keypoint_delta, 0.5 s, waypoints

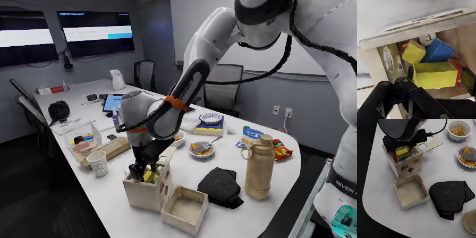R -170 490 538, -1 100 0, -52 -1 -85, 67. Camera 603, -4 42 91, 100 10 0

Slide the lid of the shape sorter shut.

R510435526490499459513500543
